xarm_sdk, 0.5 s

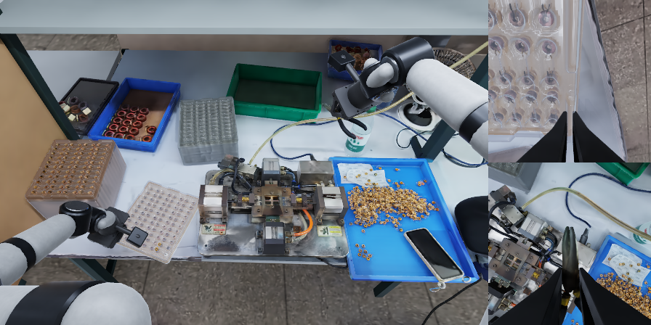R 584 -190 370, 44 25 -86, 49 -87 0, 15. L 398 407 33, 4 8 -100, -94 33 -1, 5. Camera 19 29 877, 62 1 -78, 1 -100 0
right.set_servo_cartesian([583.8, -190.3, 369.9, -179.7, -30.2, 29.3])
right.set_gripper_position(142)
left.set_servo_cartesian([397.7, 406.6, 33.0, -179.3, 5.2, -109.3])
left.set_gripper_position(43)

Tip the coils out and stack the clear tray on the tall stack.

right.set_gripper_position(0)
left.set_servo_cartesian([390.4, 409.2, 80.8, -179.7, 5.1, -109.3])
left.set_gripper_position(0)
